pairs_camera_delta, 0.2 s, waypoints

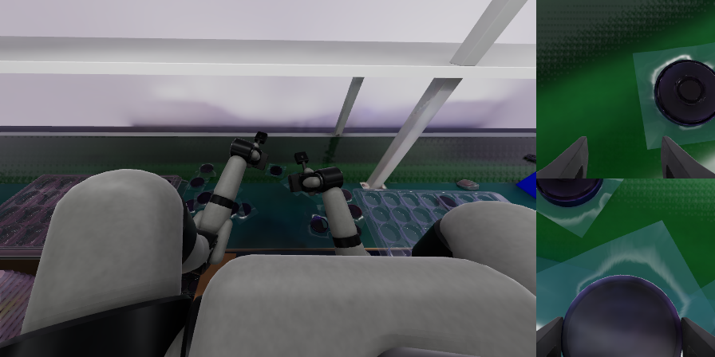R 123 14 674, -18 4 98, 97 -17 18, 62. L -33 -75 719, 25 6 97, 91 32 -26, 40. Base. Camera 556, 1 -69 -72

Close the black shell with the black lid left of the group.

R: position x=-9 y=-15 z=+17 rotation rx=-0.7 ry=+1.7 rz=-0.1 grip=-11 | L: position x=-25 y=+5 z=-15 rotation rx=+0.1 ry=-1.0 rz=-1.0 grip=+1 | base forward=+0 left=+0 turn_left=+0.0
